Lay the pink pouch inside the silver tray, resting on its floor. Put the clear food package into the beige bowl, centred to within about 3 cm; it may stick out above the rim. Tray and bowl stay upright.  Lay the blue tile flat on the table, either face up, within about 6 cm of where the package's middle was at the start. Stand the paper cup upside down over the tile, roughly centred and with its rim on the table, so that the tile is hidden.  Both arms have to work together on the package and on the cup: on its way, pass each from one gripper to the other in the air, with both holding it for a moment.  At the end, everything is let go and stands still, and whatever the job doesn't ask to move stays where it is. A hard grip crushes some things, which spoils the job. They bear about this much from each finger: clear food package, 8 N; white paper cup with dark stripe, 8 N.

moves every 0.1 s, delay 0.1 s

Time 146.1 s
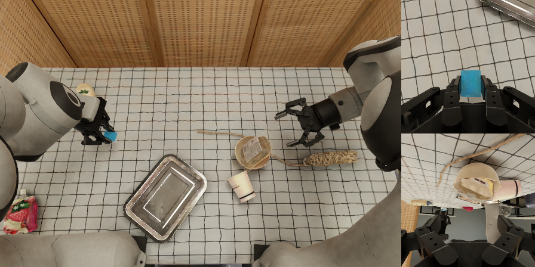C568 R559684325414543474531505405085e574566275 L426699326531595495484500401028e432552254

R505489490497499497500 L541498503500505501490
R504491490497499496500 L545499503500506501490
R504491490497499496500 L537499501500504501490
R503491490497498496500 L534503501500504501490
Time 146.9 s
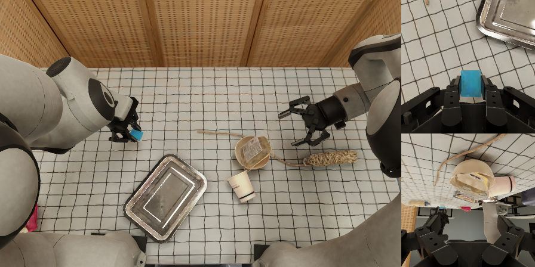C568 R561680323415545472532502405085e574564273 L446700328530595491470500405028e436553256

R497503496 L516504502
R498504498 L511505502
R499504501 L508505501
R500503502 L507506501
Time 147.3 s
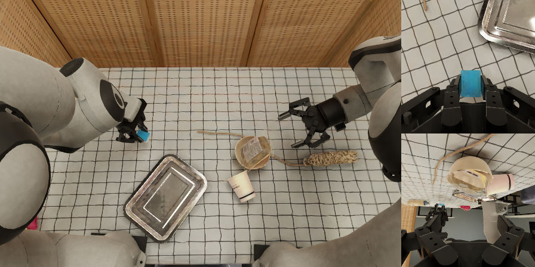C568 R560680322415544471532501405085e573563271 L450702328530595490468500405028e438554259

R501503503 L507507501
R501503503 L508508501500500501490
R502503503 L507506501
R501502502 L506504501
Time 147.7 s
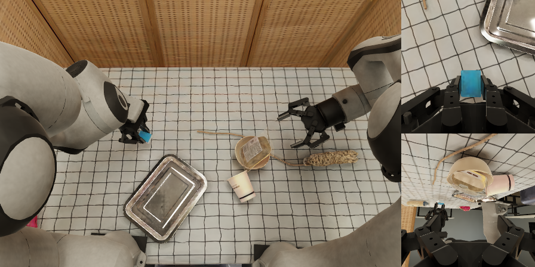C568 R560680322415545471533501405085e573563271 L452704328529595490469499405028e438554261

R501501502 L504501501
L503499501
L502498501
L502498501
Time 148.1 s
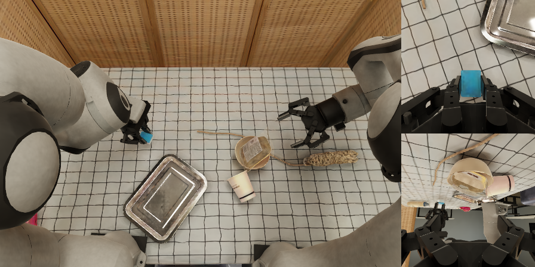C568 R560680322415545471533501405085e573563271 L452705328529595489468499405028e439555263

L502498501
L501498500
hold
L499498499
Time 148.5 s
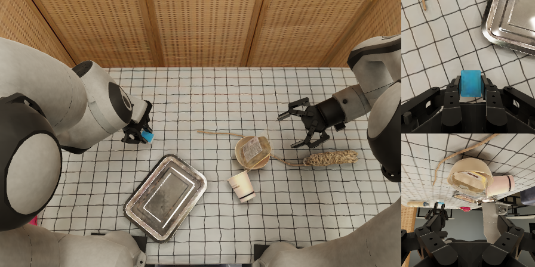C568 R560680322415545471533501405085e573563271 L453705328529595490468500405028e439555263

L499498499
L500498499
L500498499
L501498499
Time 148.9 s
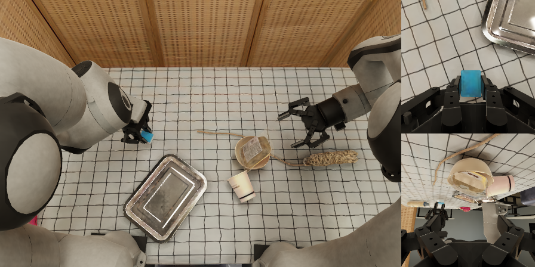C568 R561680322415545471533501405085e573563271 L453705328529595490468500405028e439555263

L501498499
L501498499
L500498499
L500498499
L500498499
L500498499
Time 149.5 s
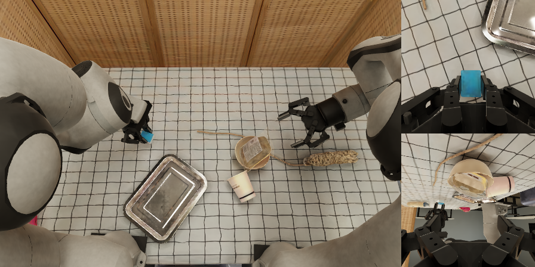C568 R561681322416545471533501406085e573564272 L453705328529595490468500405028e439555263

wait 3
L500500498
L500500498
L500500498
hold
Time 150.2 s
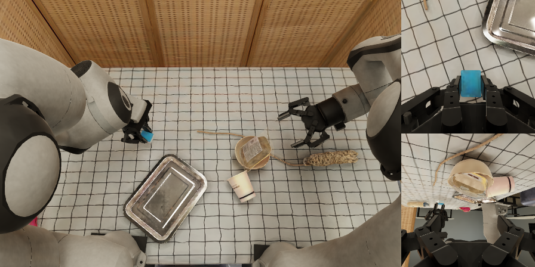C568 R561681322416545471533501406085e573564272 L453705328529595490468500405028e439555262

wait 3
L500506500
L500513499
L500518500
L500523501
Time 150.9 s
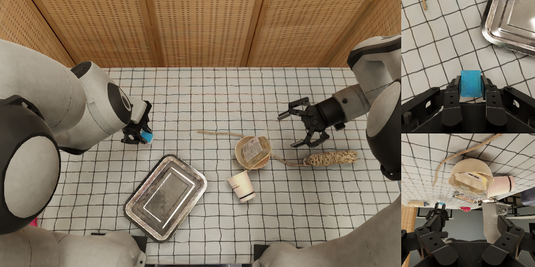C568 R561681322415545471533501405085e573564272 L453705328529595490469500405028e439555262

L499525503
L499526504
L498523504
L499519505
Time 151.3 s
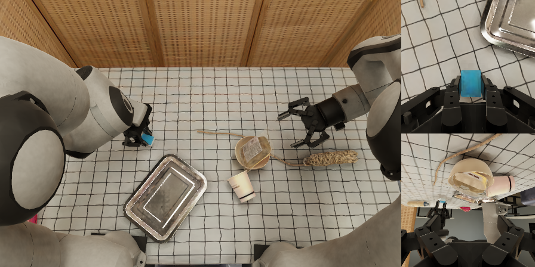C568 R561681322415545471533501405085e573564272 L453708327529595490470499404028e439555264

L499515507
L499513508
L499512508501502500536
L500512508501502500536
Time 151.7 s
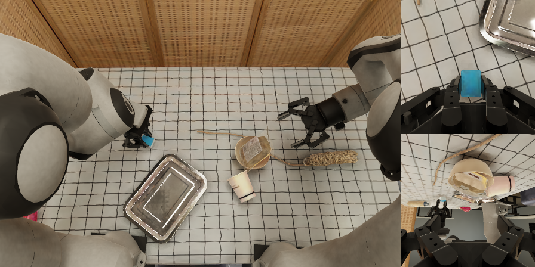C568 R561681322415545471533501405085e573564272 L453709326529595490470499405028e440556266

L500512507501502500536
L500510505500501500527
L499508503499501500515
L499504501
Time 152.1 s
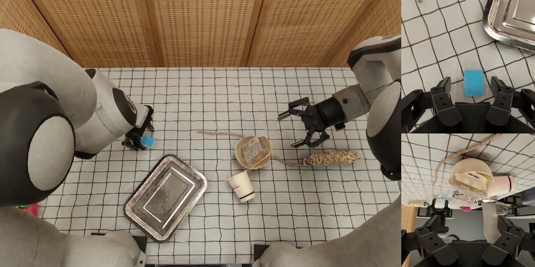C568 R561681322415545472533501405085e573564272 L453712328529595491469500405062e440557269

hold
L498497500
L498495499
L498495499
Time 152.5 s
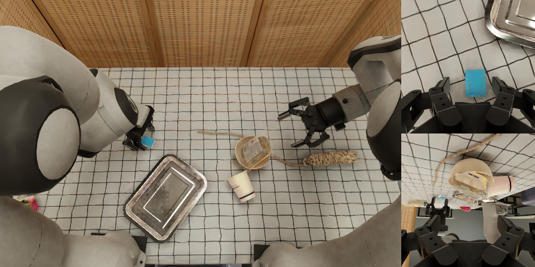C568 R561681322415545472533501405085e573564272 L453713329529595490468499405064e440558271

L499496498
L500496498
L501496498
L501485498
L501474498
L491463494499496501521
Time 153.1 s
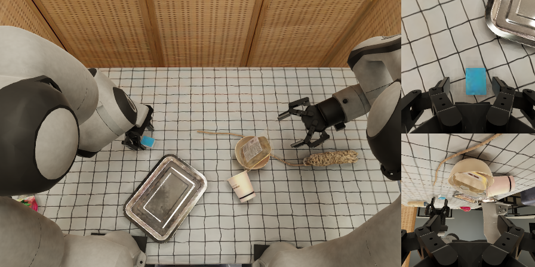C568 R561681322415545472533501405085e573564272 L453712329529595490468500405064e440558270

L480456490497490503521
L466460484495484506520
L457467480493480507508
L465478480494482506500
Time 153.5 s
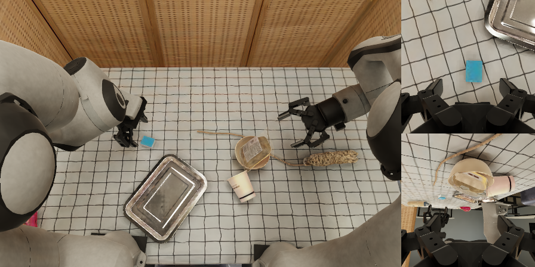C568 R561681322415545472533501405085e573564272 L447702329527596491476497403085e437554260

L464486479493481506500
L462491480492480507500
L469494482493483507500
L465495483493482507500
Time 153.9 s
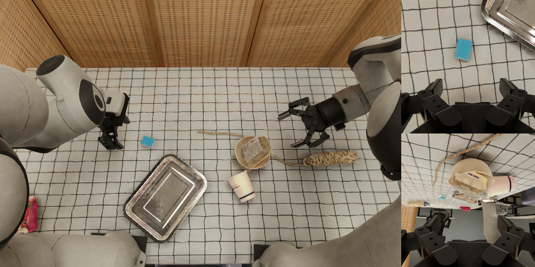C568 R561681322415545472533501405085e573564272 L436698325523597490494491401085e434552252

L462495482493480508500
L468495484493483507500
L464495483493482507500
L462495482493480507500
